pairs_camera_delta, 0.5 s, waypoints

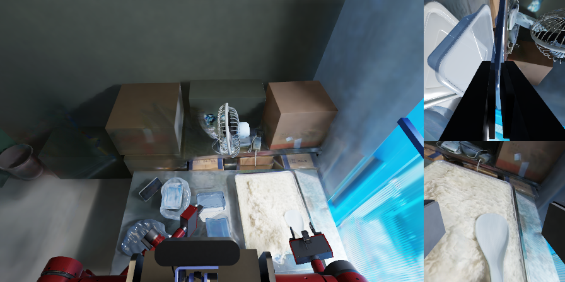R 410 402 1036, 0 -47 88, 95 -29 -15, 78. L -62 353 1185, 49 -42 76, 7 -85 -52, 4. Camera 1274, 0 -63 -77

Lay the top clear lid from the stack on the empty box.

L: position x=+2 y=+9 z=+4 rotation rx=+0.0 ry=-0.1 rz=+0.1 grip=-3
